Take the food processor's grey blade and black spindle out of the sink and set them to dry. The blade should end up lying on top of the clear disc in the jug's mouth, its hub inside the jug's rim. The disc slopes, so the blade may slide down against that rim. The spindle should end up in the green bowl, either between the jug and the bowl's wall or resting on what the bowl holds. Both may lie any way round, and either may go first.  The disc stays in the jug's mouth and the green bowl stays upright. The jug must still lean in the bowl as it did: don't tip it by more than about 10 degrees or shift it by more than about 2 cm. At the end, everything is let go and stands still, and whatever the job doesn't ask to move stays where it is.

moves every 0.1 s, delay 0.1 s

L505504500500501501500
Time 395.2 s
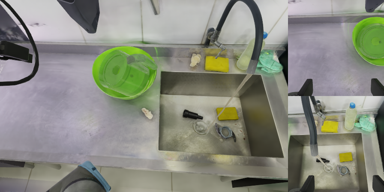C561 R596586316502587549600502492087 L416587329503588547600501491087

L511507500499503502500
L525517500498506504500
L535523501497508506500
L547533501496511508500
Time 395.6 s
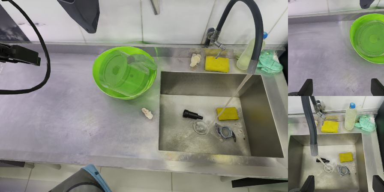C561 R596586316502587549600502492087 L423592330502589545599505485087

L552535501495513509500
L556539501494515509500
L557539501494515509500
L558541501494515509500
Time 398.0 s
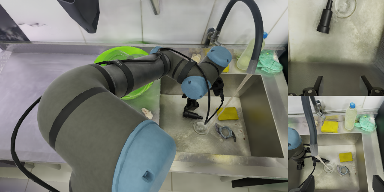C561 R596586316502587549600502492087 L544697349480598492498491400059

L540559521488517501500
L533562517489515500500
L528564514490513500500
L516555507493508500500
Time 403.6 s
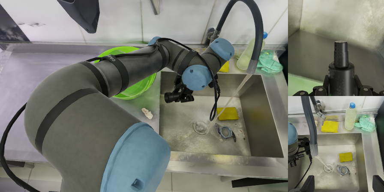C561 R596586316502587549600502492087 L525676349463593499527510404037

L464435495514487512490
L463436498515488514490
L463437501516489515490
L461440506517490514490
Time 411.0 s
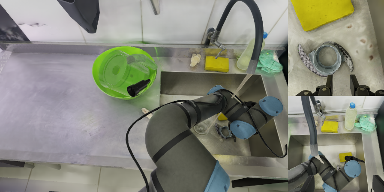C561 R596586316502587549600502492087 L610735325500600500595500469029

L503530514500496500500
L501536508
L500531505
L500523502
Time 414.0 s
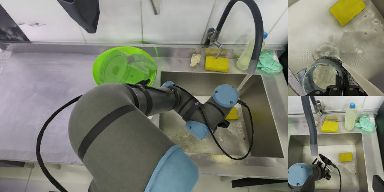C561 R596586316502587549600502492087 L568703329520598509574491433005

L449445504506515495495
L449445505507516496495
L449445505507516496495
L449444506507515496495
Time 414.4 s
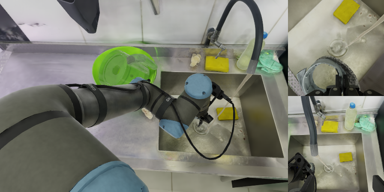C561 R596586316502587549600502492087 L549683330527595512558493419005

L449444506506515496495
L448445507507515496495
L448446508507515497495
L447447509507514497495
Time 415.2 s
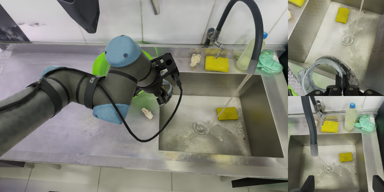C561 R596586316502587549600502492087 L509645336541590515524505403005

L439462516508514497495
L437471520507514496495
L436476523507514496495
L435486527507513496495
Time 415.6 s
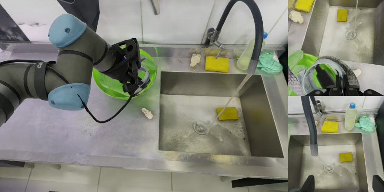C561 R596586316502587549600502492087 L486633343547587515506514401005

L434492529507512496495
L437503532506510496495
L439509533505510496495
L453519529503508497495
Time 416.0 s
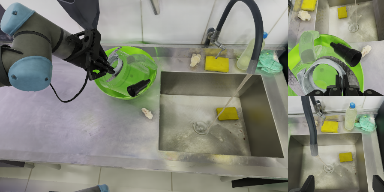C561 R596586316502587549600502492087 L465632353553583515494521402005

L464523524503506497495
L484522514502503498495
L493516508
L501509502
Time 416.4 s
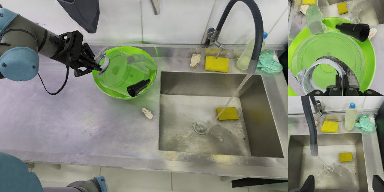C561 R596586316502587549600502492087 L453640361557581514488525404005

L502504500
L502501499
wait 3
L503505501
L506511501
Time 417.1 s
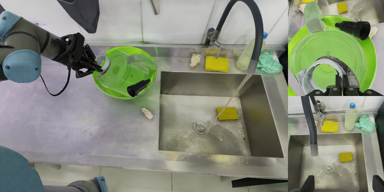C561 R596586316502587549600502492087 L453642361557581514488525404005

L511521503
L516526503
L515524504
L513519502
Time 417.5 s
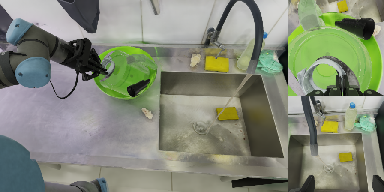C561 R596586316502587549600502492087 L458650362557581514488525404005

L507511502
L505507500
L502503500499500500516
L501502500499500500516
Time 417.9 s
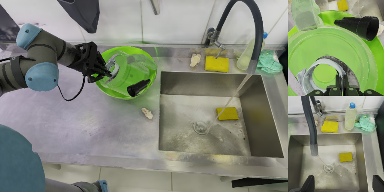C561 R596586316502587549600502492087 L460653362557581514488525404005

L501502500499500500516
L500502501500500500507
hold
hold
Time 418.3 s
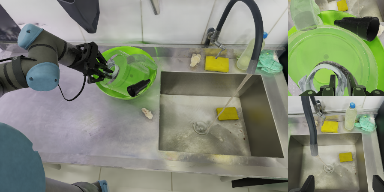C561 R596586316502587549600502492087 L460653363557581514488524404021

hold
hold
L499498499
L497495499
L491486497
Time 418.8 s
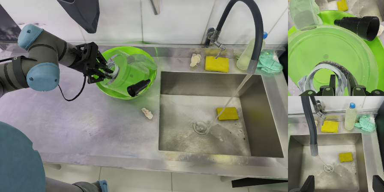C561 R596586316502587549600502492087 L460653362557581513488524404021

L485479496
L479467484500500503524
L475461474499500506524
L473455459499500510540
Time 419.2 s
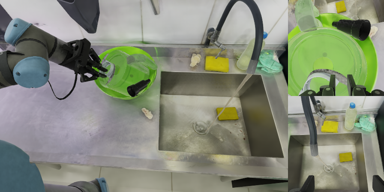C561 R596586316502587549600502492087 L454643357555583512487523403033

L474455452498500511538
L478460454499500510540
L481466463499500508531
L487478476499500505519
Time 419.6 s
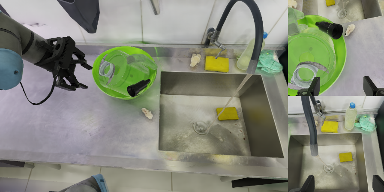C561 R596586316502587549600502492087 L446630342545589510485519403075

L491484484499500504507
L496493494
L498496498
hold
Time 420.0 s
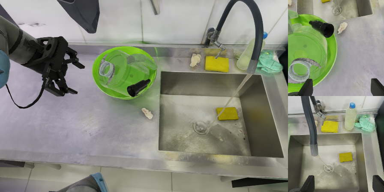C561 R596586316502587549600502492087 L443625336541591509484517403087

hold
hold
hold
hold
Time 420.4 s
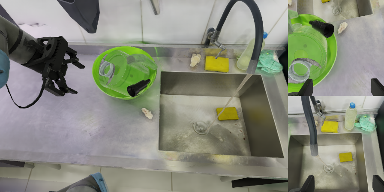C561 R596586316502587549600502492087 L443625336541591509484517403087

hold
hold
hold
hold
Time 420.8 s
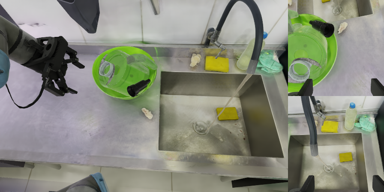C561 R596586316502587549600502492087 L443625336541591509484517403087

hold
hold
hold
hold
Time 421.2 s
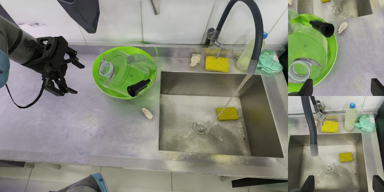C561 R596586316502587549600502492087 L443625336541591509484517403087

done
